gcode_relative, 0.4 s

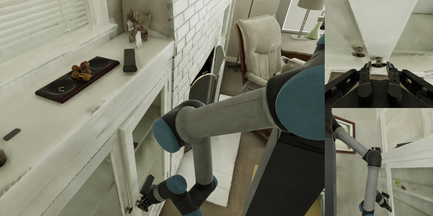R 501 45 90, 59 6 -80, 9 -100 0, 35. Camera 153 547 1101, 35 -73 -59, -90 -43 0

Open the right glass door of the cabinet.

G91 G1 X-0.3 Y0.0 Z0.0 A-0.1 B-0.2 C0.5 S0.0
